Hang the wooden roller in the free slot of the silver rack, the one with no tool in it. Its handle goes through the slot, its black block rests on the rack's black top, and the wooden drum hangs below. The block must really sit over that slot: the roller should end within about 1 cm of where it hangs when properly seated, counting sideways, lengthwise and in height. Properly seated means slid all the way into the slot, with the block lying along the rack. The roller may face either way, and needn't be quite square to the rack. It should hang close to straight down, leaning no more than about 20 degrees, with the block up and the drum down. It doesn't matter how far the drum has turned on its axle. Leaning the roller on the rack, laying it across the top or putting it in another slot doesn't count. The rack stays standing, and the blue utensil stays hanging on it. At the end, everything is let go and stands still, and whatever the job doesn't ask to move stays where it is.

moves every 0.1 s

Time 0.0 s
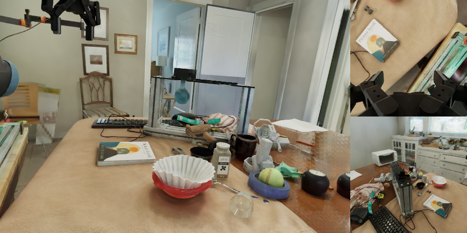C513 R433487398498600499450498413085

R506499501
R524497506502500497500
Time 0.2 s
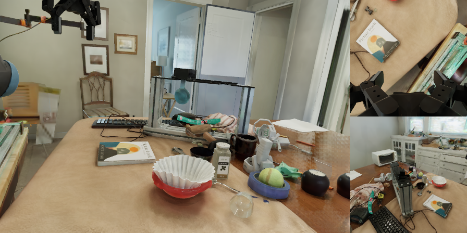C513 R435487399499600499450498413085

R550495512505501495500
R576496521508501492500
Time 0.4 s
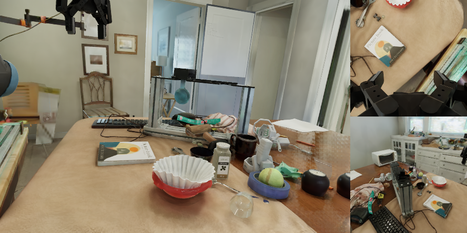C513 R441486400502600501450502413085

R595499529509501491500
R608505538511501490500
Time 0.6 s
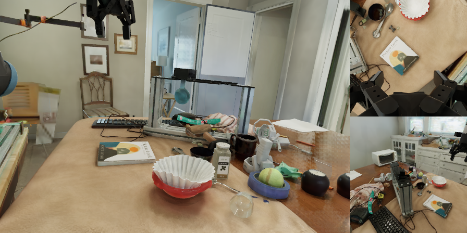C513 R463485407509599508450512414085

R614512546512501491500
R613520552513500491500
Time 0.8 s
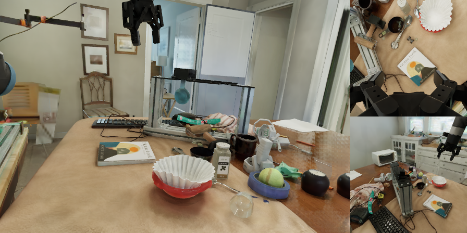C513 R484487415516597516450522416085

R605526556513499492500
R592531556513499493500
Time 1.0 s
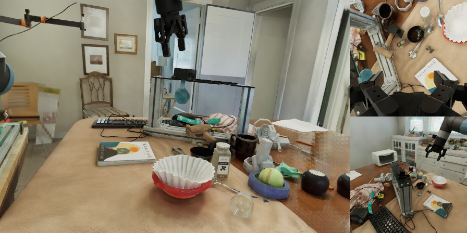C513 R499491423520596522452529417085

R576531552511499495500
R556528542509499496500
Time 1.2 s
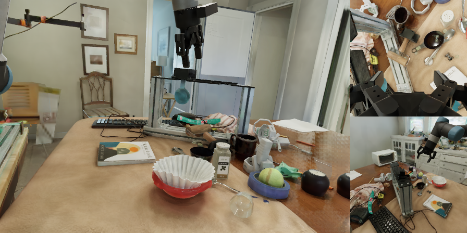C513 R517497434524592530454538420085

R534519527505499498500
R513511512
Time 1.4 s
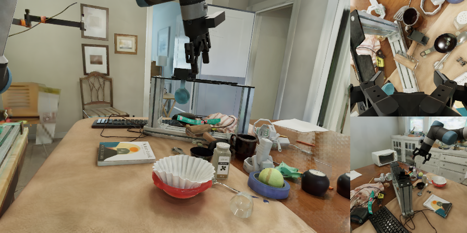C513 R522500439525591533455542421085

R502504503
R499503500
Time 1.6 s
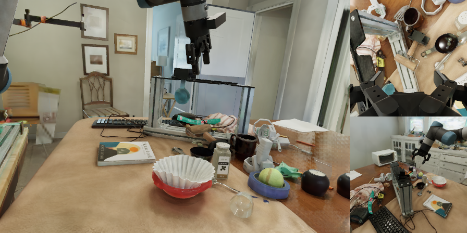C513 R523501439525591533455542421085

R500502500
R500502500
R499502500
R499502500
hold
